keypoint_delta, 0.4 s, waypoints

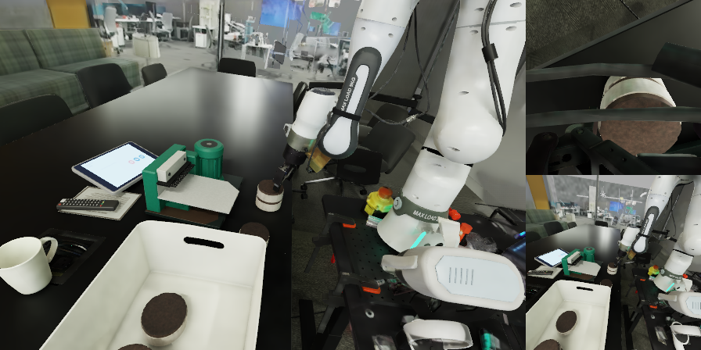R 127 480 740, -15 98 9, -52 0 -86, 89. Camera 583, 7 52 85, 99 -13 0

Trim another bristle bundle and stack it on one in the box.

R495544502501499499501499499
